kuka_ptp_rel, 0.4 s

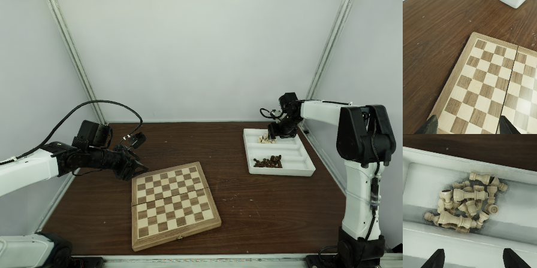R joints 6 121 97 -40 -1 -1, 505 -342 83, 43 5 -90, 12 -99 0, 61. L joints -23 65 44 -25 22 20, 269 216 162, 44 -60 -67, -80 -61 1, 60. Camera -177 6 656, 78 0 -63, -1 -100 -1

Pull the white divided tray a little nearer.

R: PTP_REL {A1 0.90, A2 1.16, A3 2.87, A4 -6.58, A5 1.84, A6 4.92}
R: GRIP(60.0)
L: PTP_REL {A1 -0.23, A2 0.02, A3 0.10, A4 -0.05, A5 0.12, A6 0.05}
L: GRIP(59.8)
